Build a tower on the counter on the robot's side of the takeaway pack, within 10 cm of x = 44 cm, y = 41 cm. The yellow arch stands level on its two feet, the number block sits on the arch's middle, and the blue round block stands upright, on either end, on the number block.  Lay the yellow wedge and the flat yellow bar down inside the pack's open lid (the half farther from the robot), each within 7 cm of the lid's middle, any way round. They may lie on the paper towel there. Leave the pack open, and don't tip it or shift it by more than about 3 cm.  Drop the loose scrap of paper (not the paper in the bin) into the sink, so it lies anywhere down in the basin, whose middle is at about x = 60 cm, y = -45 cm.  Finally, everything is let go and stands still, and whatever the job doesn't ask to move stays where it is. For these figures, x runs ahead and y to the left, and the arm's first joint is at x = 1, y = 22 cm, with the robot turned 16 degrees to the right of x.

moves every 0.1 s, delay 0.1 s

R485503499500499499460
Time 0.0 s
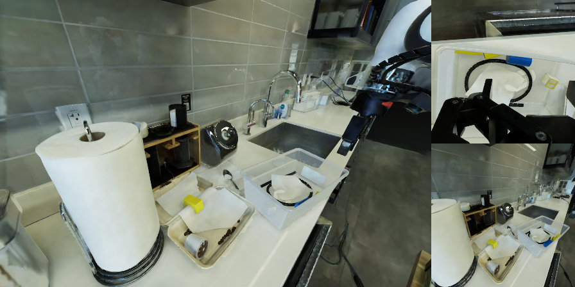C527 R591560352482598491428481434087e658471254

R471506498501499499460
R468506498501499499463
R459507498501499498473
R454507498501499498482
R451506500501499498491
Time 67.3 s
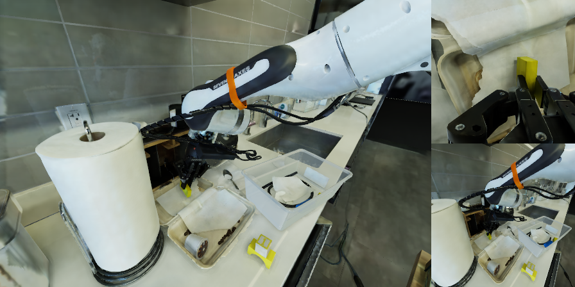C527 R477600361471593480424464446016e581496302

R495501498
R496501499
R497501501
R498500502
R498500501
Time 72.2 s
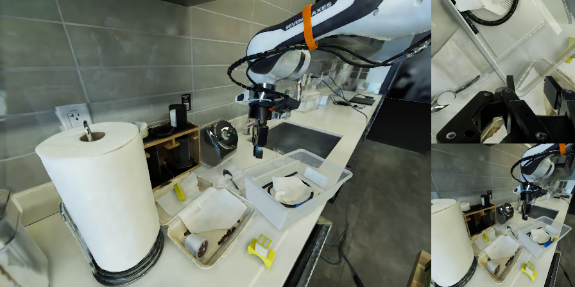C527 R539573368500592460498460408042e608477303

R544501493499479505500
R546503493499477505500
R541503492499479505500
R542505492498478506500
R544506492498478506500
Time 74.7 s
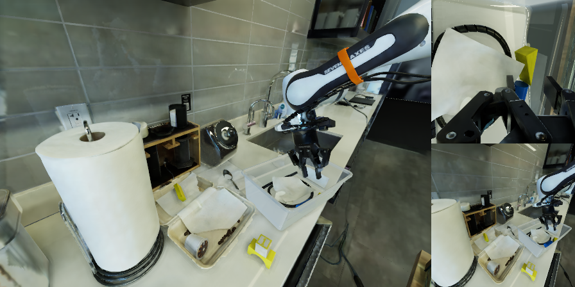C527 R585591365524589462554455429042e620471299

R499501496502496506500
R499501496502496505500
R499500495501497504500
R499499496501498503500
R499499497
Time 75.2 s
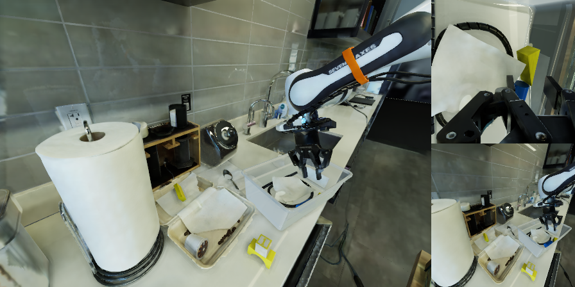C527 R585591365522591464558458430042e622471298

hold
hold
hold
R499501502
R499501502
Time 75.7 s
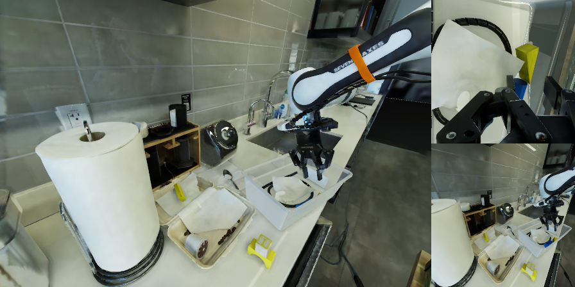C527 R585590364520591465559460430042e623470297

R499501502
R500501502
R500501502
R500501502
R502509498500500499494
R504517493500500499494
R506524489
R507529486
R507527487
R505524490
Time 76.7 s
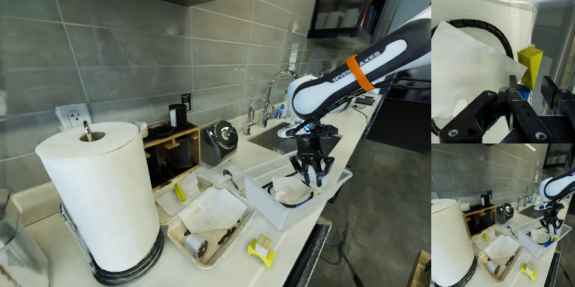C527 R586598361521591465559459430035e622471297

R504519493
R503516494
R502514495
R501513496
R500511497
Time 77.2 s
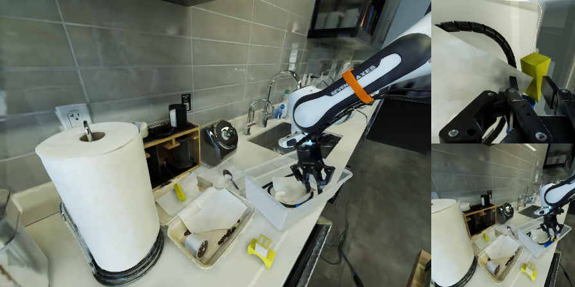C527 R588604359522591465559459430035e621471298

R500510497
R499507498
R499505499
R499505501
R499505503
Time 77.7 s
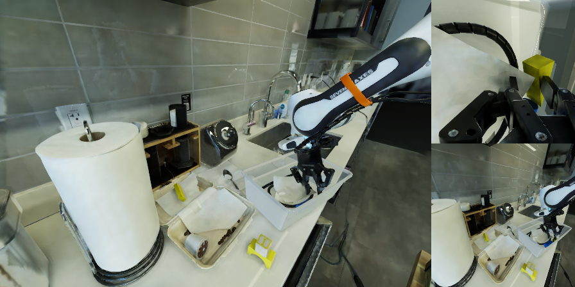C527 R588605359522591465559459430035e620471299

R499505505
R499505508
R499505510
R498505511
R498505510
R498504508
R497501506
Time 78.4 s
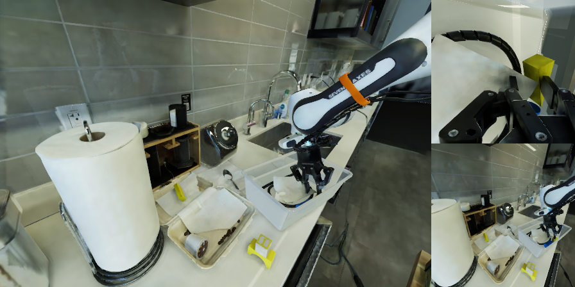C527 R589605362522591466559460430035e620472300

R497497504
R499492502
R500488499
R504484495
R507479490
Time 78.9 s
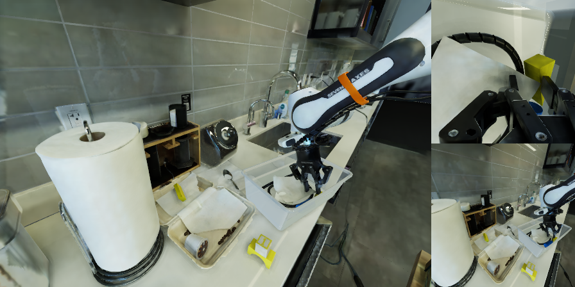C527 R588605363521592466559460430035e620472300

R507481490
R506484491
R506489491
R506492491
R505494491
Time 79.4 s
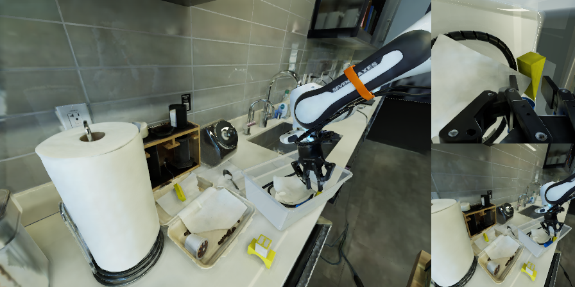C527 R589601362521592466559460430035e622471298

R504494493
R503495496
R502497498
hold
hold
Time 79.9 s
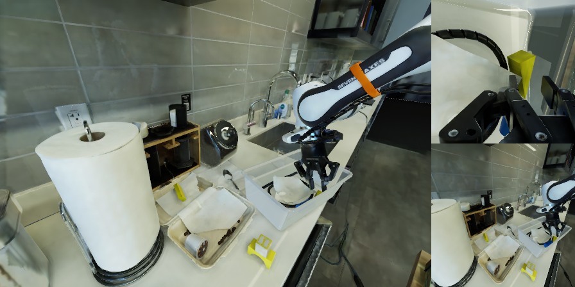C527 R590599360521591465559459430035e624470297

hold
R498501501
R498501501
R498501501
R498501501
R499501501
R499501502
R499501502
R500501502
R499504500501502501500
R498507499502504502500
R497511497503506503500
R495514495504507504500
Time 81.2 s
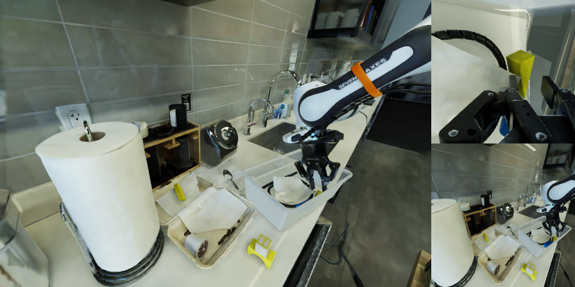C527 R590600360521591465558460429035e624470297

R495514495503506504500
R495513495502504504500
R495511496501503504500
R494511498501502503500
R494512499501502503500
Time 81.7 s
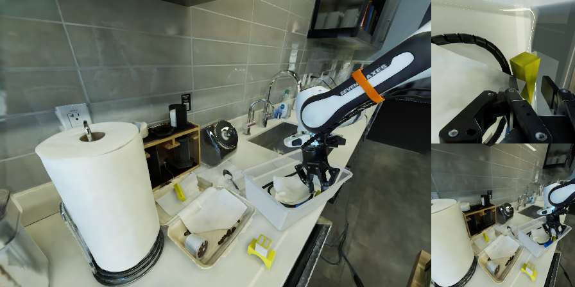C527 R590604359518592466555462426035e624470297

R494513500501502503500
R495512500501502503500
R495509499500502502500
R495507499
R495505500500501503500
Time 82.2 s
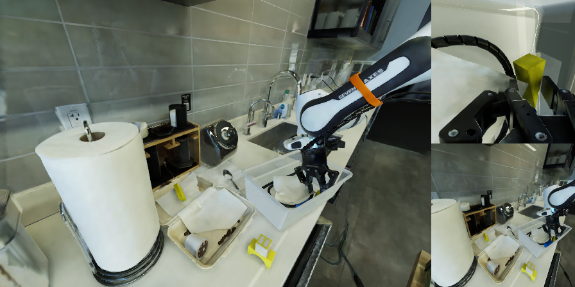C527 R590606359518593467555462425035e623470297

R494504500501501503500
R494504500501501503500
R496504499
R498503499
R499502499
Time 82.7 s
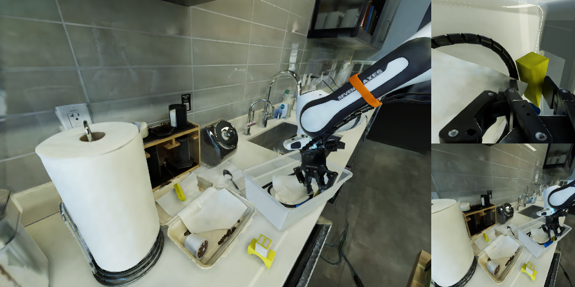C527 R589607359516593467555464424035e623470297

hold
hold
hold
R500500499499500500464
R500500499499500500464
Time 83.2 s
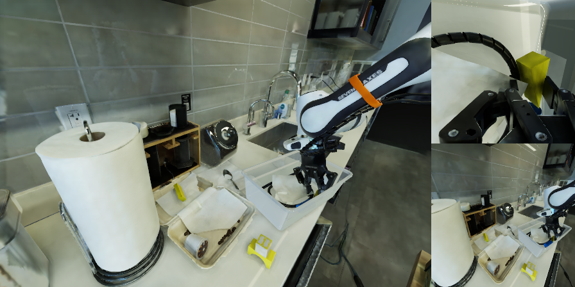C527 R589607359515593467555464424034e623470297

R500500499499500500467
R501502500500500500476
R501502500499500500479
R501502500499500500479
R501502500500500500479
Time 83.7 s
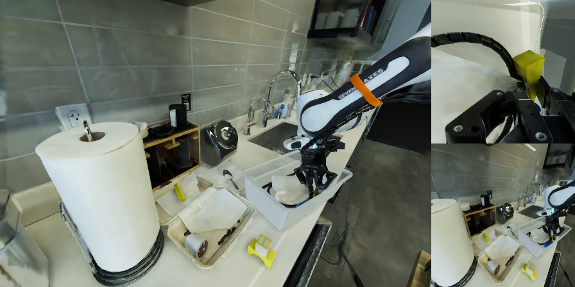C527 R589606359515593467555465424020e623470297

R501502500
R501502500
R501502500
R501502500
R501502500
R501502500
R499493502
R498483504
R494468507
R490452509500501499490
R479439509500505500490
R470432507500508500490
R462439503500512500490
R458449499500514499490
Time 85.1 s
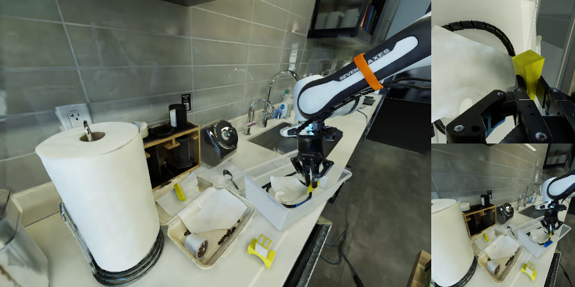C527 R582594361512593466554465423019e625469295

R456458497500514498490
R468470497500511498490
R467473497499512498490
R465474498499513498490
R459473498499515497490
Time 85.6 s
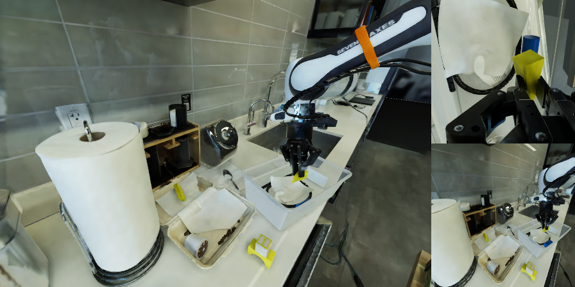C527 R568584360506594465544466417019e624469293

R464475500499512497490
R462475499499512497490
R460475499499513497490
R456474499499515497490
R463477500499512497490
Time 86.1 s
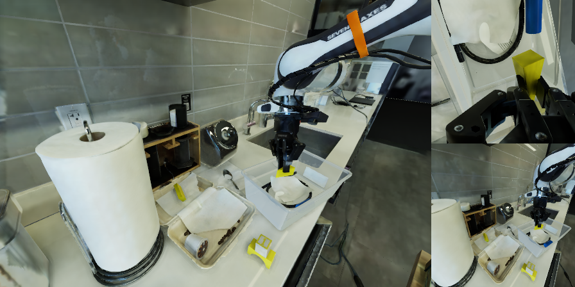C527 R554579359500593464531466411019e621470294

R461478499499512497490
R459478499499513497490
R455478499499515498490
R462479499499513498490
R461482499499513498490
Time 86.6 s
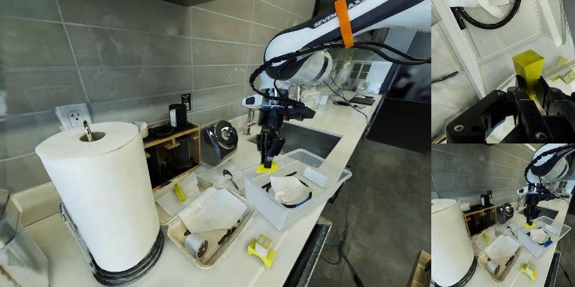C527 R537574357493593464517465408019e616472296

R458484500499513497490
R453486500499515498490
R459488500500512498490
R457491501500513498490
R455494501501514498490
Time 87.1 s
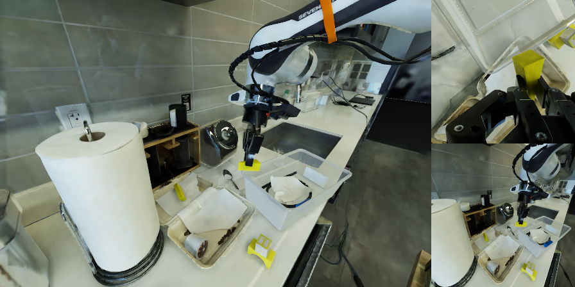C527 R523572356488592463504464407019e611474298

R450495501501515498490
R458495502501512498490
R457498501501513499490
R455500502501514499490
R451501501500515499490
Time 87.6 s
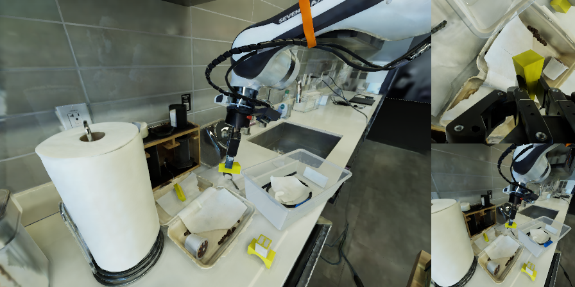C527 R510574355483592465492464407019e605477300

R458500501500512499490
R456501501500512499490
R454501501501513499490
R449502501501515499490
R456500500501513499490
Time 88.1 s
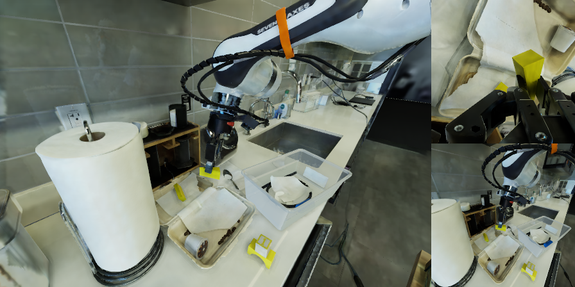C527 R495578354478592468478463410019e598481302

R455503500501513499490
R454505500500513499490
R450507500500514500490
R458504501500512500490
R459509501501512499490
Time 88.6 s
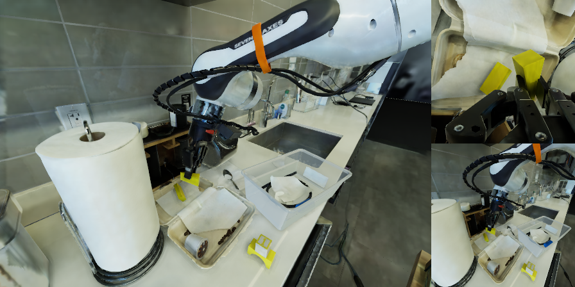C527 R480583353473592471465462414019e590487303

R460513501501512499490
R463513500501511499490
R468517500500510500490
R474518500500508500490
R479516501500507500490
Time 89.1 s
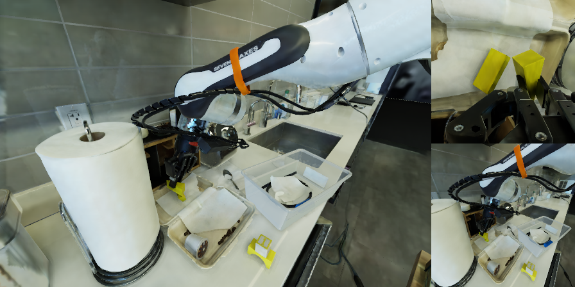C527 R469592352469592474455462419019e583494304

R485512502501505499490
R488508501501503499490
R491504501
R492499500
R492497500
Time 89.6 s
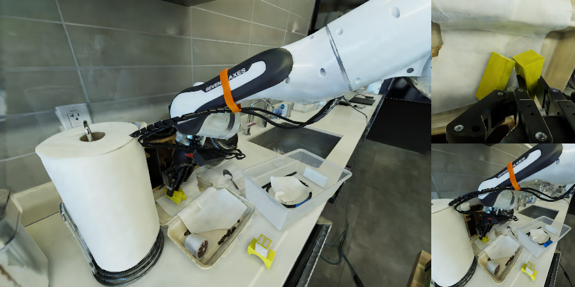C527 R467600353469592475452463420019e580498305

R492497500
R493497500
R494499500
R494499500
R494497499
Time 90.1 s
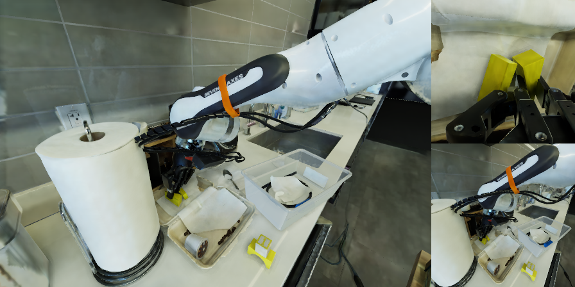C527 R467603353469592476452463421019e579499305

R494494499
R494491499
R494491499
R494491499
R495492499
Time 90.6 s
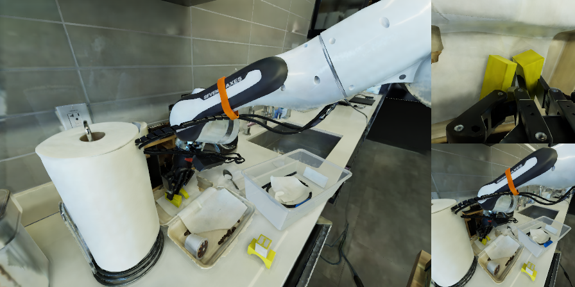C527 R467603353469592476452463421019e579500306

R496493499
R499496499
R501498500
R503500500
R504500501
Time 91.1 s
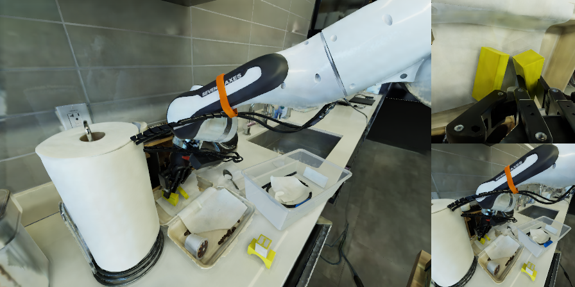C527 R464601352468592476452463421019e579500305

R504501501
R504501501
R503500500
hold
hold
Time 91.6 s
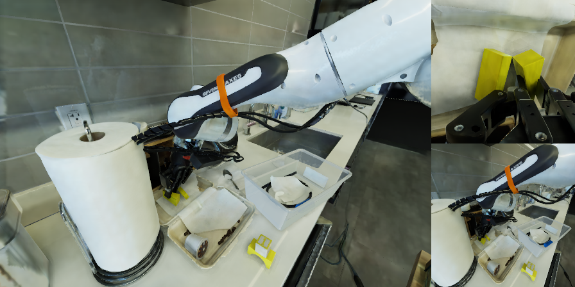C527 R465602353469592476451463421019e579500305

hold
hold
hold
hold
R500499500500500500517
R500499500500500500517
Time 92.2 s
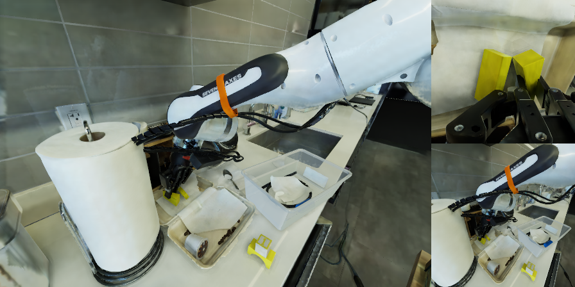C527 R465602353469592476451463421019e579500305

R500500500500500500517
R500500500500500500510
hold
hold
hold
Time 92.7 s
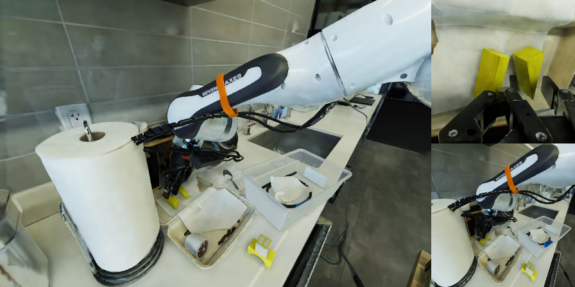C527 R465601353469592477451463421036e579499305

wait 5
R504490502
R508479503
R519468505500502498500
R529460505499503497500
R539462503499504495500
R547467499499505494500
R549475497499505494500
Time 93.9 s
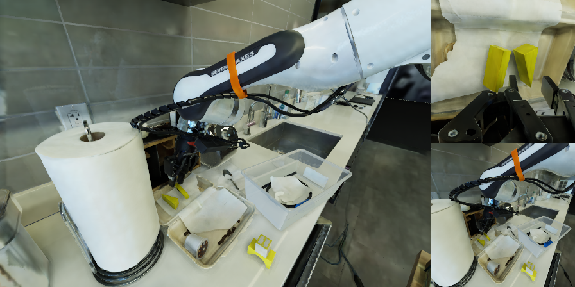C527 R471591356472593477448465422036e583494304

R551481494499506494500
R553484493499506493500
R555485492499506493500
R543489491499504495500
R543489491499504495500
